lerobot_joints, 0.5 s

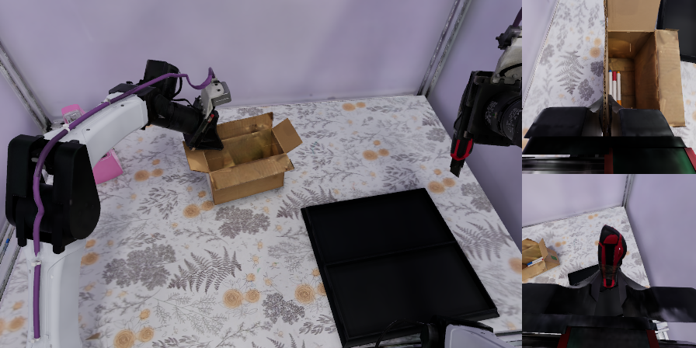R joints -15 61 72 -42 0 -1, 303 -385 313, 84 -21 -50, -24 -97 1, 35. L joints -18 131 113 -37 44 43, 492 49 120, 19 -79 -59, -97 -25 2, 3. Camera -105 -3 718, 63 -5 -77, -9 -100 -1
{"right_j1.pos": -14.8, "right_j2.pos": 60.8, "right_j3.pos": 72.4, "right_j4.pos": -42.0, "right_j5.pos": -0.3, "right_j6.pos": -1.0, "right_grip.pos": 41, "left_j1.pos": -17.8, "left_j2.pos": 130.8, "left_j3.pos": 112.8, "left_j4.pos": -37.1, "left_j5.pos": 44.0, "left_j6.pos": 42.7, "left_grip.pos": 3}

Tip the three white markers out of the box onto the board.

{"right_j1.pos": -14.8, "right_j2.pos": 60.8, "right_j3.pos": 72.4, "right_j4.pos": -42.0, "right_j5.pos": -0.3, "right_j6.pos": -1.0, "right_grip.pos": 0, "left_j1.pos": -28.4, "left_j2.pos": 123.9, "left_j3.pos": 109.6, "left_j4.pos": -27.9, "left_j5.pos": 34.7, "left_j6.pos": 39.5, "left_grip.pos": 0}
